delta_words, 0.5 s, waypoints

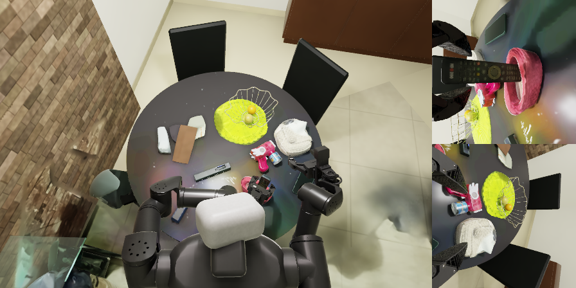R 373 1100 508, -18 58 79, 97 -4 26, 92. L 227 1211 407, 39 67 63, -86 1 52, 61. Camera 1364, 0 89 45, 100 0 0

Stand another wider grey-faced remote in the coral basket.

L left 39 up 10 near 38 tipnear 3 ccw 5 tipright 4 open 1
